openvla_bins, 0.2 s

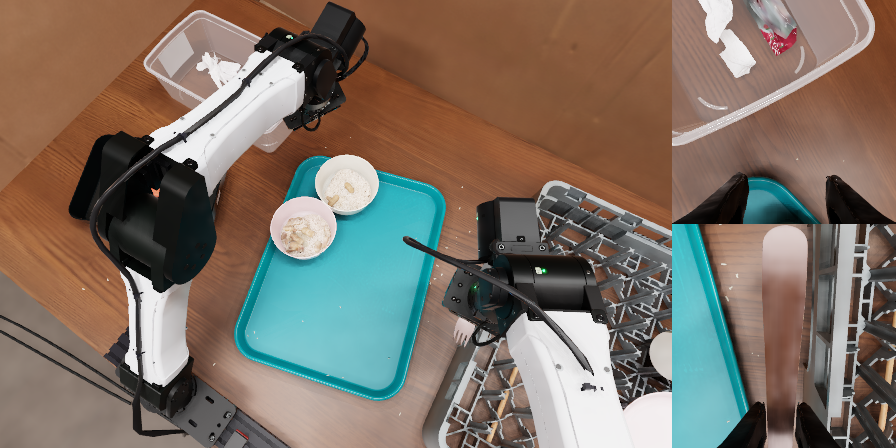R 200 114 614, 11 23 97, 87 44 -21, 13. L -53 -207 747, -12 -12 99, 88 -48 5, 35. Camera 773, -1 -37 -93

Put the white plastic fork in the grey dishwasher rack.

140 138 123 124 126 129 22 141 136 126 132 123 139 103
